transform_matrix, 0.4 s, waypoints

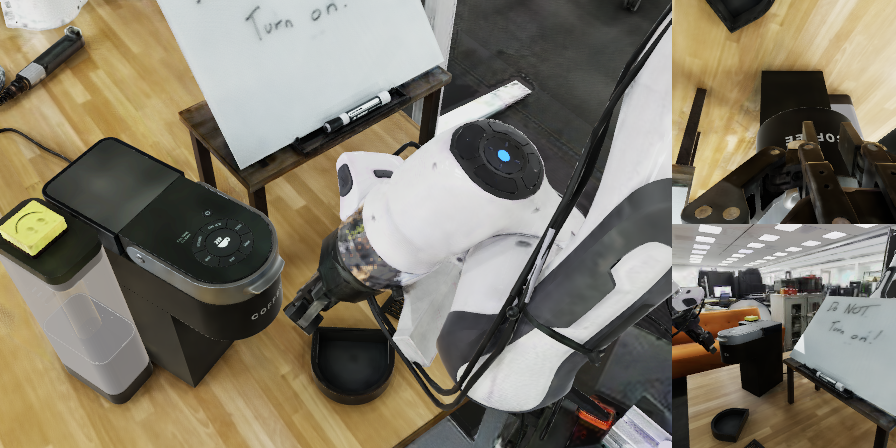R 460 43 269, 49 7 -87, -6 100 5, 23. Camera 188 381 923, 36 -53 -77, -83 -56 0
matrix: -0.867 -0.063 0.495 0.460 -0.031 0.997 0.073 0.043 -0.498 0.048 -0.866 0.269; gripper: 0.023

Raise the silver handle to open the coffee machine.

matrix: -0.868 -0.060 0.492 0.461 -0.027 0.997 0.074 0.045 -0.495 0.051 -0.867 0.268; gripper: 0.022
